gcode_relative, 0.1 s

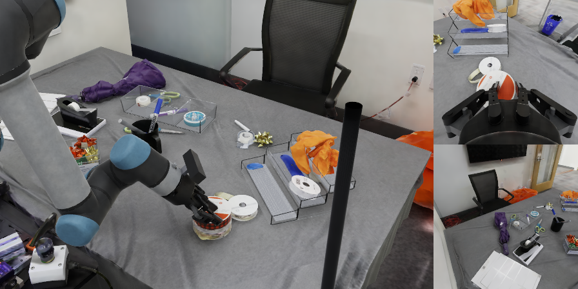R 422 -448 72, 50 -42 -76, -64 -77 0, 38. Camera -243 -936 837, 67 48 -56, 58 -81 0

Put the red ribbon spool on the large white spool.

G91 G1 X0.0 Y0.1 Z-1.1 A0.0 B0.0 C0.0 S0.2
